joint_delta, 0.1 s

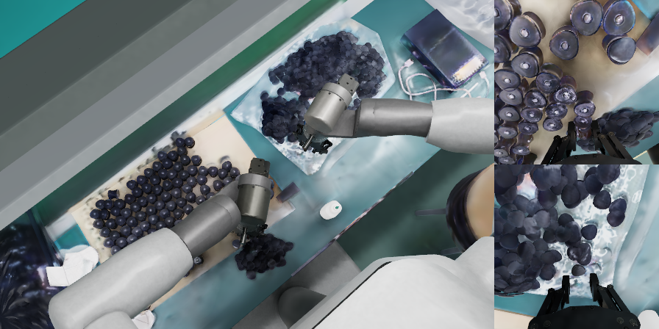R joints 19 49 -49 -102 143 -20 -78, 317 -245 23, 0 0 -100, -94 -33 0, 26. L joints -71 6 115 -86 -142 49 58, 254 1 17, -9 12 -99, -78 -63 0, 20. Camera 193 45 1054, 17 -14 -98, -64 -77 0

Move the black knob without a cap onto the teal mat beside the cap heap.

R500500500500500500500499 L497501499495495498506495
